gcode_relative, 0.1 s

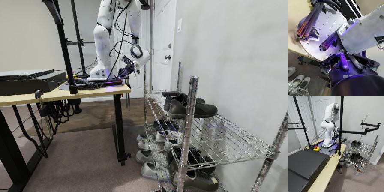R 82 -48 46, -80 21 -57, -21 79 58, 5. Camera -47 -1039 217, 34 88 -33, 93 -36 -1

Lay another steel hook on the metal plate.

G91 G1 X0.0 Y0.0 Z0.0 A0.0 B0.0 C0.0 S19.0
